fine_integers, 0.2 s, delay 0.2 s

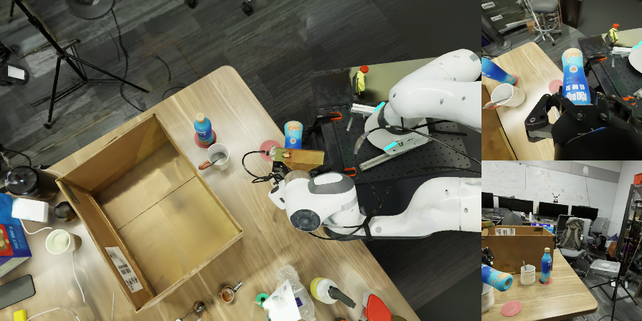R 357 78 182, -15 -67 -73, -97 22 -1, 60. Camera 570 360 1233, -4 -27 -96, -99 14 0
35731,7797,18210,15451,-19492,6242,5988

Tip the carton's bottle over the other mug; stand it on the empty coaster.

36930,3579,17301,14650,-17853,8360,2056
